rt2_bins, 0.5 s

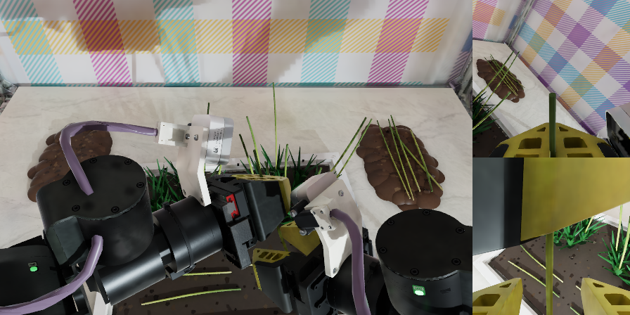R 183 -47 211, 63 66 -40, 69 -72 -10, 39. L 215 -49 275, 54 -84 -8, -66 -48 57, 1. Camera -30 -1 585, 68 -1 -73, -1 -100 0

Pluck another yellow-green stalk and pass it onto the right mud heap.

0 128 128 128 128 128 128 175 128 128 128 128 128 128 255
